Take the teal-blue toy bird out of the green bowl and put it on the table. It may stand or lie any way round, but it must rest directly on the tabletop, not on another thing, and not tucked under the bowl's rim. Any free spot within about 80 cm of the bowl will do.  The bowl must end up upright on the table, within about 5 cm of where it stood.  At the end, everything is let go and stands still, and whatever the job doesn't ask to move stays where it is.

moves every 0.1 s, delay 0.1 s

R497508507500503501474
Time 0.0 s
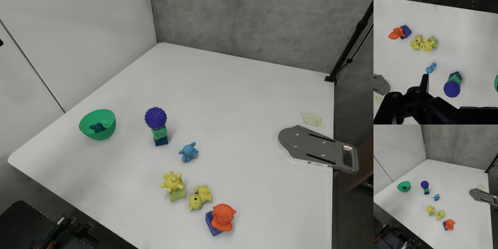C546 R425531317527596498409526533088e387469200

R495516514501505501474
R489532529502510502477
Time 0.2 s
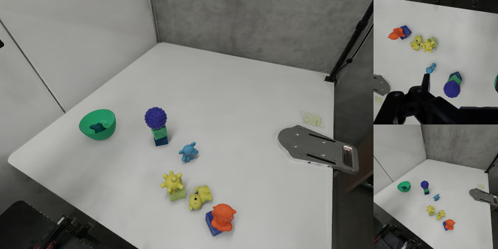C546 R425531317527596498410526533080e387469200

R484545542503514504487
R481556552503518505500
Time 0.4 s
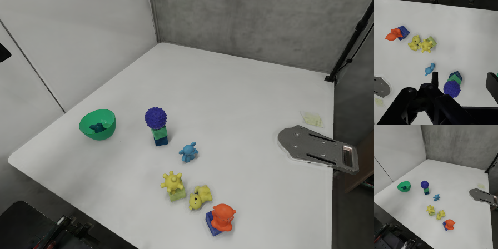C546 R423535321527596498411526537064e388467203

R480562557503520506500
R480564560503522506500
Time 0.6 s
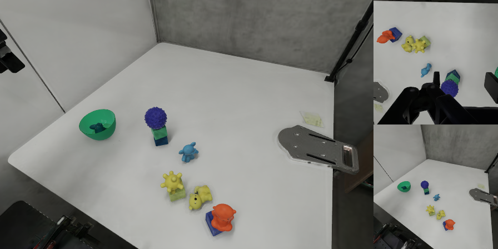C546 R420543327525597497414523545062e389465210

R479563562503522507500
R478561564503522507500
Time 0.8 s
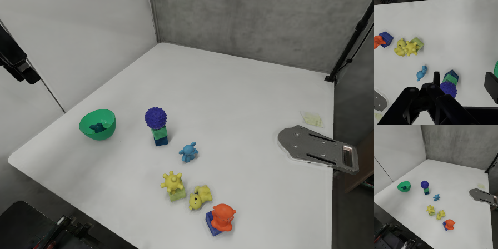C546 R417553335523597496418521554062e391462220

R477560566503522507500
R478560567503522506500
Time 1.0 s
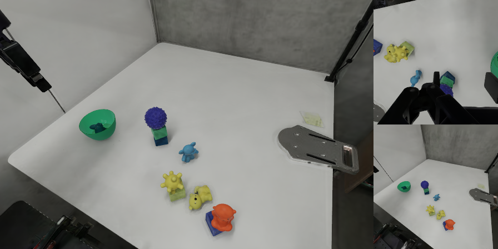C546 R414563342519598496424518563062e395460231

R479561568503522506500
R480562568503521506500
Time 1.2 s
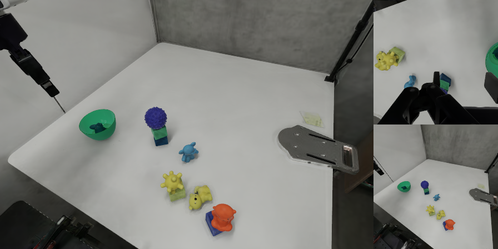C546 R410572350517599496431515571062e400460242

R480564568503521507500
R480566567503522507500
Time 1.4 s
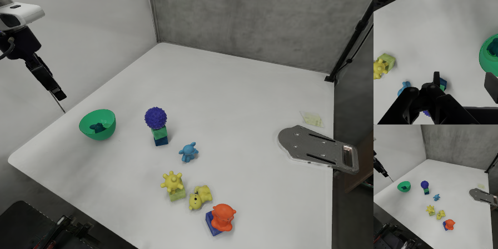C546 R407581358514599496438512577062e407462254

R479568565503522507500
R479571562503522506500
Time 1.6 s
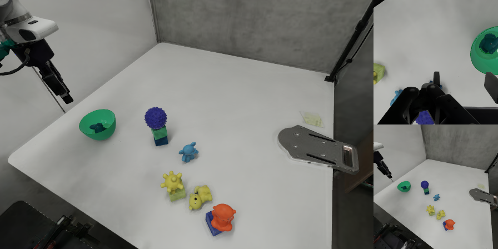C546 R404590367510599496446509584062e414466265

R480574560503521506500
R482576556503521505500
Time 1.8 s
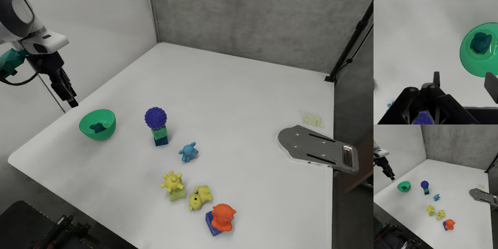C546 R401600374507600497455506589062e418472276

R484578552503521504500
R488573544503519503500
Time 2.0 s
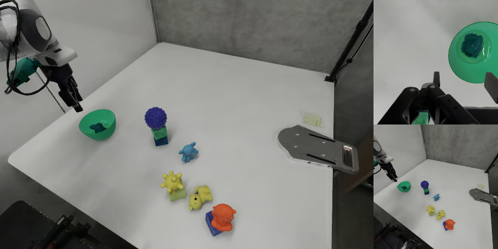C546 R398611380503600497464504593062e421480286

R492567537503517503500
R496553528503512501500
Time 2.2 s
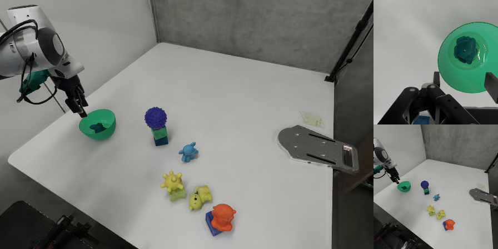C546 R396622385501600498473502596062e421487293

R499540522502507500500
R501526517502503499500
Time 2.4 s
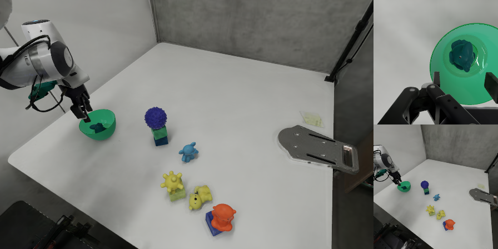C546 R395631388499600498479502598062e421493298

R501517514502502499500
R502509511502501498500
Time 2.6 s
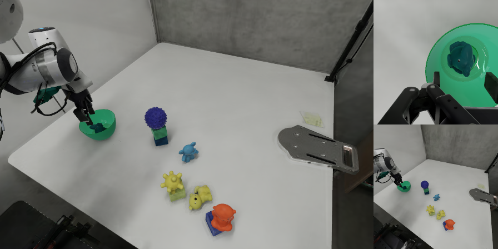C546 R395635389498600498480502598062e421497301

R502504509
R502501508
